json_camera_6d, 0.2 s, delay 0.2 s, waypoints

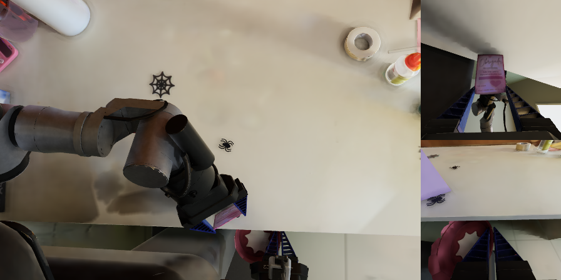R 161 216 862, 8 -80 59, 99 0 -15, 11. L 35 163 746, 40 54 74, 85 -52 -8, 70. Camera 842, -15 -7 -99
{"right": {"position": [0.161, 0.216, 0.862], "rotation": [-0.119, -0.594, -0.796, 0.989, -0.004, -0.146], "gripper": 0.011}, "left": {"position": [0.035, 0.163, 0.746], "rotation": [-0.336, -0.660, 0.672, 0.851, -0.519, -0.084], "gripper": 0.070}}

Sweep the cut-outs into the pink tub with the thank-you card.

{"right": {"position": [0.162, 0.215, 0.861], "rotation": [-0.120, -0.590, -0.799, 0.989, -0.003, -0.146], "gripper": 0.000}, "left": {"position": [0.055, 0.198, 0.740], "rotation": [-0.330, -0.656, 0.679, 0.852, -0.517, -0.085], "gripper": 0.030}}
